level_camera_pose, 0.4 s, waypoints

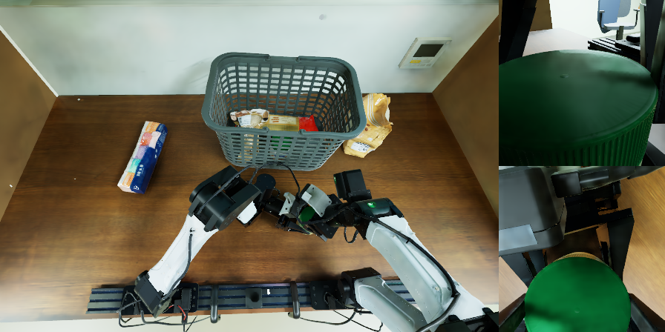R 199 722 220, -33 91 24, 61 1 80, 66. L 201 768 221, 89 5 -46, -46 -2 -89, 63. Camera 802, 1 88 48, 100 -2 0
R550681305467591524561501580066 L550692305589505454454498411063

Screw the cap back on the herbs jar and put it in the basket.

R550681305480592534588501548050 L551692305589505454454498411045
